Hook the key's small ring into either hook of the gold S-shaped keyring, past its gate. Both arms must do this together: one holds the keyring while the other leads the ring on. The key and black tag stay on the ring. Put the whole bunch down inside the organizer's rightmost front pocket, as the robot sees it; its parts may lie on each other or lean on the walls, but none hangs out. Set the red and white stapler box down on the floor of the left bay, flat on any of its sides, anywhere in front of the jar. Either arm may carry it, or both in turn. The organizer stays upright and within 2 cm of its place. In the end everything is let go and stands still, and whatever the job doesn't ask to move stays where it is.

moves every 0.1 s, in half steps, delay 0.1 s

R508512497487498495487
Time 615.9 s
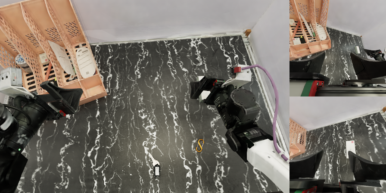C568 R553650327488530594596529503091 L445621306523531592587450495091

R518522492477496488487
R528532490464496483490
R534528492459494479500
R532532492455490477500
R533546483450488475500
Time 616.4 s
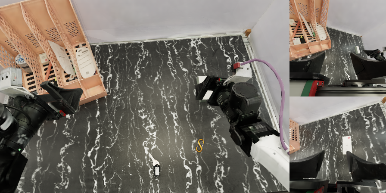C568 R558654326490546588597523499078 L445621306523531592587450495091

R533556477446488473500
R535556473446488473500
R531554478448488474500
R528550484453488478500
R522540488460490481500
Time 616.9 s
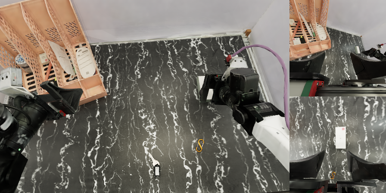C568 R563663324495571570600509498078 L445621306523531592587450495091

R516534492469492485500
R510524496479492489500
R507516503486494492500
R505512509490494494500
R505508513492496494500
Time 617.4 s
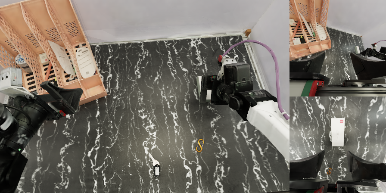C568 R565670322498582557600502501078 L445621306523531592587450495091

R505506515493496495500
R505506515494496493500
R506502511496496494500
R504498510
R505492509
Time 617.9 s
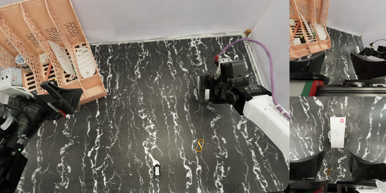C568 R565674323499585553600500502078 L445621306523531592587450495091

R504490510
R504488510
R504490510
R505492509
R505496504
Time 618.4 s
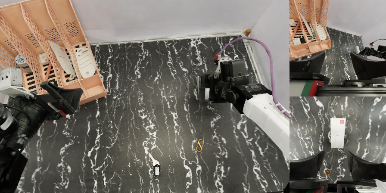C568 R565672324499585553600500503078 L445621306523531592587450495091

R504500500
R504502500
hold
hold
hold
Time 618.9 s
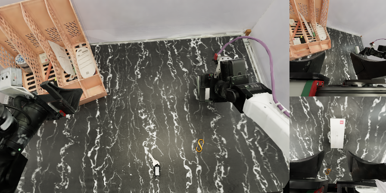C568 R566673324499585552600499504078 L445621306523531592587450495091

hold
R502512510500502500500
R503526519500504500500
R503544529
R502554536
R498550540506502502500
R498542542509502504500
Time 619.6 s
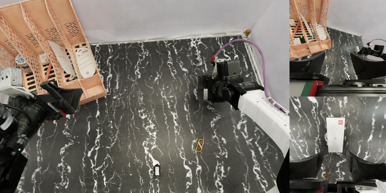C568 R567681326501587549600498502078 L445621306523531592587450495091

R495518537512502503500
R494502530512500503500
R494490524511500505500
R494488519509500504500
R494490515507500503460
